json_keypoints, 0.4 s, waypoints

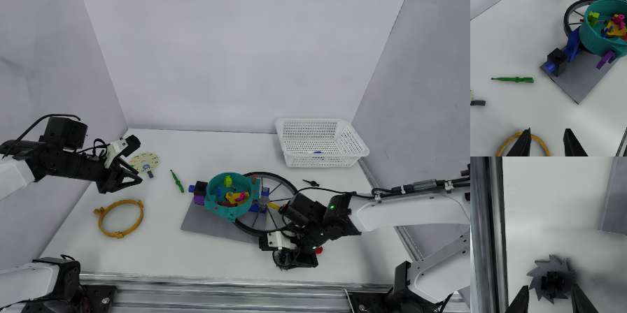R 117 -146 29, -2 33 -94, 100 0 -2, 40. L 247 282 211, 44 -60 -67, -81 -59 -1, 25. Camera -174 11 666, 75 0 -66, 2 -100 2
{"right": {"points": [119.1, -185.6, 141.9, 87.2, -146.0, 29.2, 147.2, -146.2, 28.1]}, "left": {"points": [195.2, 353.5, 292.1, 229.2, 268.7, 211.1, 265.6, 295.0, 211.3]}}

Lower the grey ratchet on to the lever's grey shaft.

{"right": {"points": [119.8, -182.5, 134.3, 89.4, -142.5, 21.3, 148.7, -143.0, 20.8]}, "left": {"points": [195.1, 353.5, 292.0, 229.5, 269.0, 210.9, 265.2, 294.7, 211.2]}}
